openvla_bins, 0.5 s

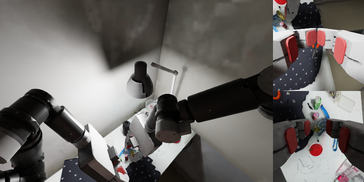R -30 315 669, -29 67 68, -44 -72 53, 45. L -46 335 499, 37 75 55, 38 42 -83, 7. Base. Camera 757, 1 -69 -72

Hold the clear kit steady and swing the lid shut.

130 114 114 128 129 128 110 128 128 128 128 128 128 14 128 128 128
